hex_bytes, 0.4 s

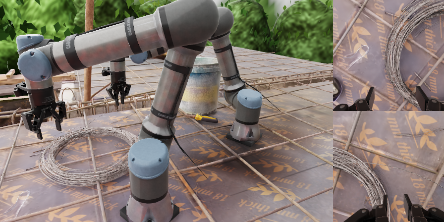R -241 423 1134, -1 100 0, 72 1 70, 30. L -405 383 720, 0 100 0, 52 0 86, 70. Camera 600, 0 38 92, 100 0 0

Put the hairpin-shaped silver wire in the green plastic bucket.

B2C99F84A805804E24BC37FE80381680080080034A
